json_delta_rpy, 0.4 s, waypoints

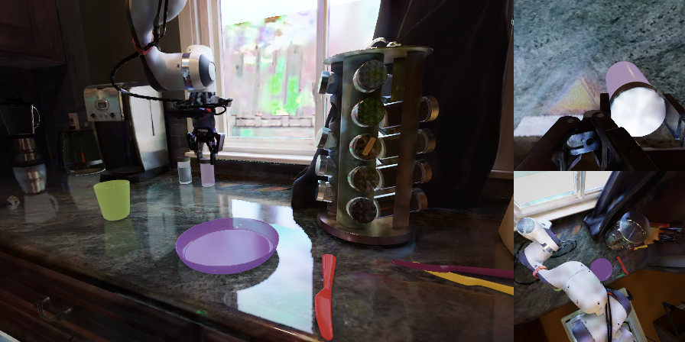R 690 128 85, 0 0 -100, 3 100 0, 44. Camera -36 -393 252, 88 41 -23, 42 -91 -3

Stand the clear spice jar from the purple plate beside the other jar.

{"arm": {"position": {"x": 0.2, "y": 0.5, "z": -0.3}, "rotation": {"roll": -0.3, "pitch": 0.2, "yaw": -0.1}, "grip": 0.05}}
